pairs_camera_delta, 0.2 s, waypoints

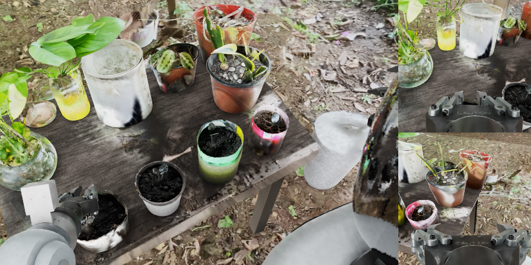R 436 -127 854, -57 -7 82, 70 -57 44, 101. L -242 120 750, -7 -20 98, 99 -16 4, 25. Camera 863, 0 -60 -80

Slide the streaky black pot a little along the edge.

L: position x=+29 y=-1 z=+20 rotation rx=-3.8 ry=+0.7 rz=-1.2 grip=-1
